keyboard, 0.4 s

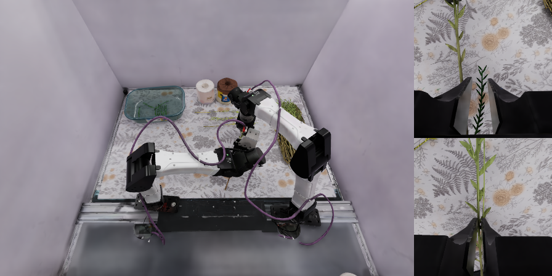R 153 702 470, 15 92 37, 93 -1 -36, 6. L 133 705 343, 33 57 75, 91 2 -41, 23. Camera 850, -2 86 52, 100 3 0

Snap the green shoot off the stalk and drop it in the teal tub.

R> d1 s1 x6 L> w1 x23
